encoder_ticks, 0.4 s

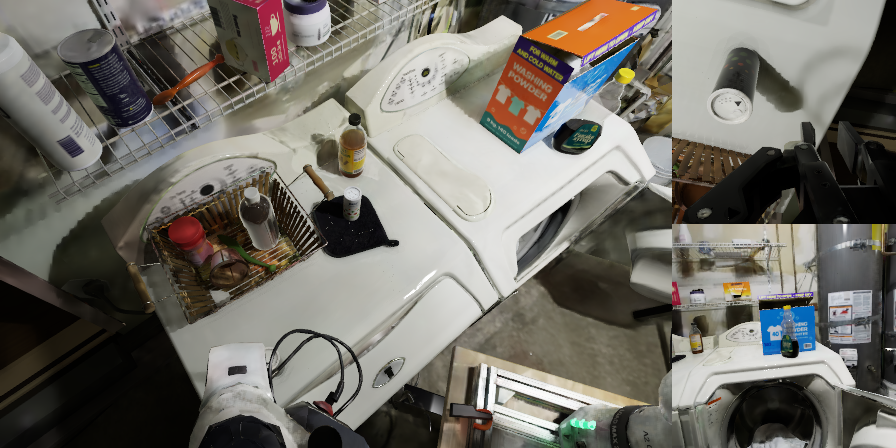R joints -16 -43 113 -107 41 137 12, 678 153 142, 32 -12 -94, 34 94 0, 21. Camera 508 154 782, 16 -48 -86, -95 -31 0
1865,1563,3334,831,2509,3611,2189,21

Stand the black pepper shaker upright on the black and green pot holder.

1872,1573,3328,815,2508,3618,2183,58
